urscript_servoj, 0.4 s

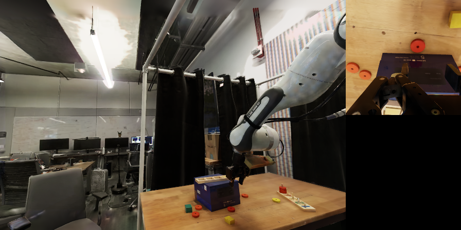R joints -7 -18 0 -152 4 155 -10, 486 -60 143, 34 -1 -94, 3 100 0, 53. Camera -63 498 392, 91 -40 14, -39 -92 -4
servoj([-0.1255, -0.3069, -0.0042, -2.6558, 0.0780, 2.7095, -0.1786])
rq_move(93)

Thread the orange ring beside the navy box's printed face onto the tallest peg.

servoj([-0.1145, -0.1767, -0.0069, -2.6439, 0.0960, 2.8269, -0.1916])
rq_move(95)
